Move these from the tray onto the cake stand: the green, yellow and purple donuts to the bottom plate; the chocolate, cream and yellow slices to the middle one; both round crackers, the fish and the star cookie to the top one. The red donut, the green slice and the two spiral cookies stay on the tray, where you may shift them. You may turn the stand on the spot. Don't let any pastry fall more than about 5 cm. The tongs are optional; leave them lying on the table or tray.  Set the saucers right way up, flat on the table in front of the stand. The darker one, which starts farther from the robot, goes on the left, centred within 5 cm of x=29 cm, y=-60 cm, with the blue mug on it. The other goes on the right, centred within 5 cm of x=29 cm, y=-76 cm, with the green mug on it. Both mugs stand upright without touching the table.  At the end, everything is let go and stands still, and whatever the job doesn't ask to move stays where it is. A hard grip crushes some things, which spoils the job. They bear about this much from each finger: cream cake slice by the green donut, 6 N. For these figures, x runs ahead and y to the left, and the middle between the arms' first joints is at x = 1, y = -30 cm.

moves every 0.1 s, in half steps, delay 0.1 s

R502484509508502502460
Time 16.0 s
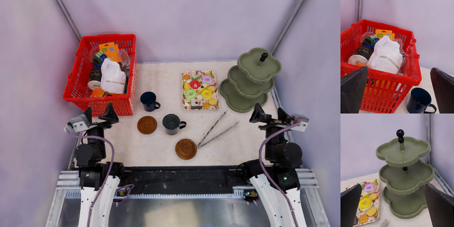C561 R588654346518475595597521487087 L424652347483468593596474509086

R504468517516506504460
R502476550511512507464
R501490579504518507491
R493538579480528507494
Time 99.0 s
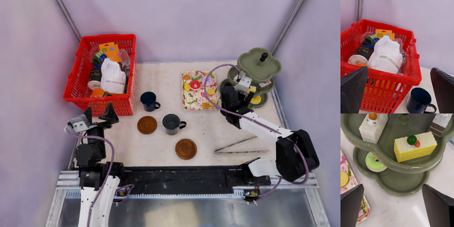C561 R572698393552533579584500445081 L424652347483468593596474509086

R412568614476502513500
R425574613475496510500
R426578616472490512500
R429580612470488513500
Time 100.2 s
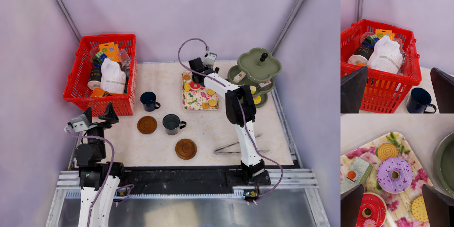C561 R545717438542553574587500451081 L424652347483468593596474509086

R507516496493500502500
R507516498493500502500
R507514498493500502500
R507514498493500502500
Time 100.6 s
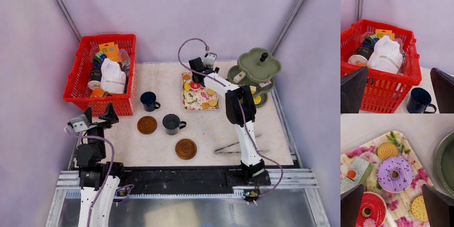C561 R545718437542554573587500451081 L424652347483468593596474509086

R503510497
R499506498
hold
R496498501
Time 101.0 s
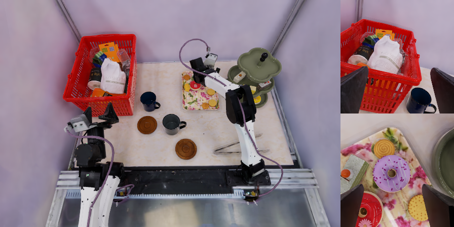C561 R546720437541556572587499451081 L424652347483468593596474509086

hold
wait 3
R500504510504498499500
R501510521
R508532535506500499500
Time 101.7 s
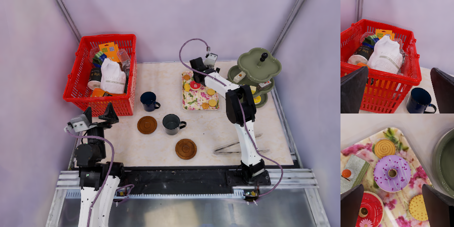C561 R546720437541556572587500451081 L424652347483468593596474509086

R515552547508500500500
R521560540506502499500
R521558530
R514540518504500499500
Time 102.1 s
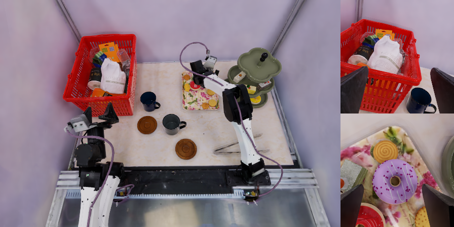C561 R548731442543556571586499449081 L424652347483468593596474509086

R506526510502498499500
R503516505
R504516501
R504514499
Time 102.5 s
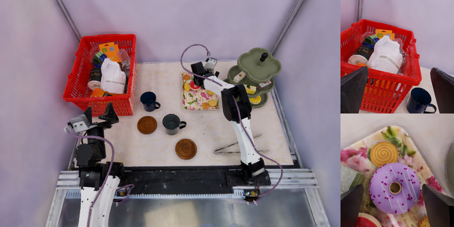C561 R548733443543555572586500449081 L424652347483468593596474509086

R504510499
R504506499
R504506499
R504506499
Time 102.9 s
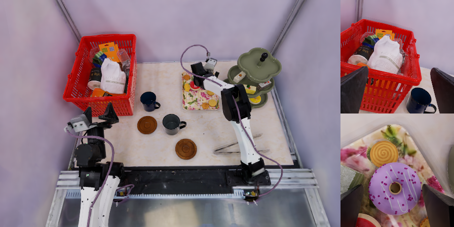C561 R548733443542555572586500449081 L424652347483468593596474509086

R505506497
R504502499
R504500501
R504498501
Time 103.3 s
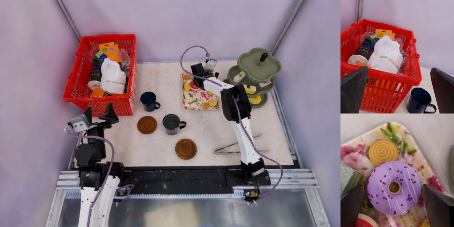C561 R548734443542555572587499450081 L424652347483468593596474509086

R502496500
hold
hold
hold
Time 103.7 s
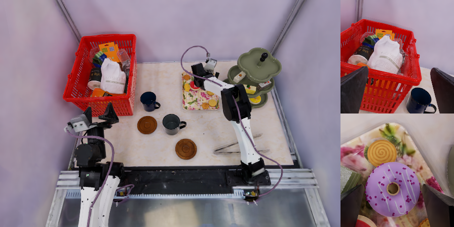C561 R549734443542555572587499450081 L424652347483468593596474509086

hold
R500498500500500500474
R500498500500500500474
R500498500500500500481
R500498500500500500495
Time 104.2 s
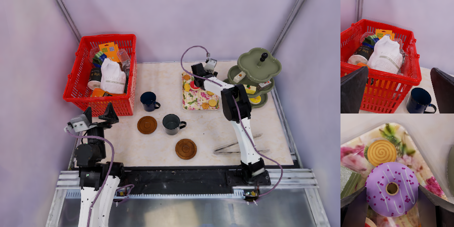C561 R549734443542555572587499450061 L424652347483468593596474509086

R500498500500500500495
R500498500500500500495
R502488492496500499505
R505480487493500496500
R505440489495500497500
R504400491
R506366493508502500500
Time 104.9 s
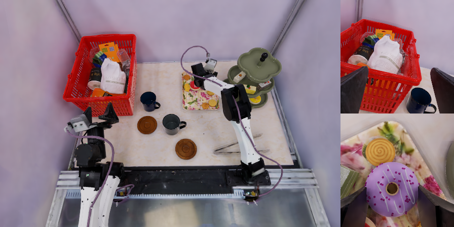C561 R549734441543557570587496450061 L424652347483468593596474509086

R502338499522504501500
R507346479536504503500
R513376456541504500500
R531422415540498495500
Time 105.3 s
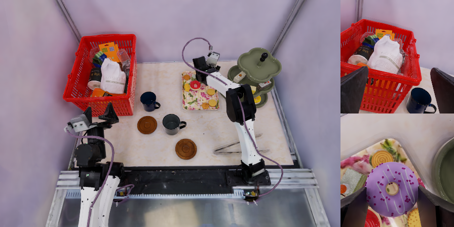C561 R552718438543552574586501449061 L424652347483468593596474509086

R535442399541490492500
R539448382543480492500
R541436382547474493500
R548430388552466496500
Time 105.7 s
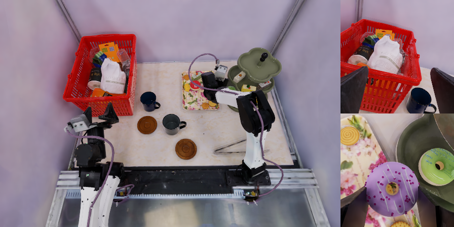C561 R562721414541545580590497456061 L424652347483468593596474509086

R550432397554458499500
R564446409552452498500
R582456419548452495500
R587470439540460495500
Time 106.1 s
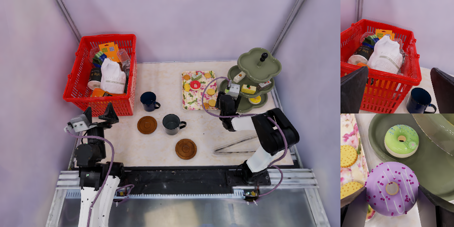C561 R575723393527533590596500472061 L424652347483468593596474509086

R579478456534464496500
R555484476523476497500
R541494485515488499500
R511494498511490498500
